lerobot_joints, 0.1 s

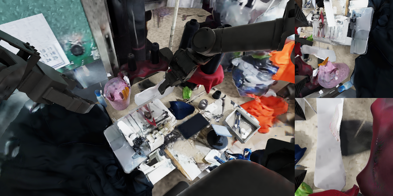R joints 45 -134 -34 -96 -158 44 -33, 485 -275 105, 21 6 -98, 3 -100 -6, 86. L joints 42 145 79 -94 -103 -67 56, 449 80 367, 9 -44 -90, 98 21 0, 88. Camera 165 53 699, 47 -30 -83, -53 -85 0
{"right_j1.pos": 45.2, "right_j2.pos": -133.5, "right_j3.pos": -33.7, "right_j4.pos": -95.9, "right_j5.pos": -157.6, "right_j6.pos": 44.0, "right_j7.pos": -32.9, "right_grip.pos": 91, "left_j1.pos": 41.6, "left_j2.pos": 144.7, "left_j3.pos": 78.5, "left_j4.pos": -93.9, "left_j5.pos": -103.3, "left_j6.pos": -66.7, "left_j7.pos": 56.2, "left_grip.pos": 93}

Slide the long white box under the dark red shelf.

{"right_j1.pos": 45.6, "right_j2.pos": -133.1, "right_j3.pos": -33.7, "right_j4.pos": -96.5, "right_j5.pos": -156.7, "right_j6.pos": 42.8, "right_j7.pos": -32.3, "right_grip.pos": 91, "left_j1.pos": 41.6, "left_j2.pos": 144.7, "left_j3.pos": 78.5, "left_j4.pos": -93.9, "left_j5.pos": -103.3, "left_j6.pos": -66.7, "left_j7.pos": 56.2, "left_grip.pos": 94}
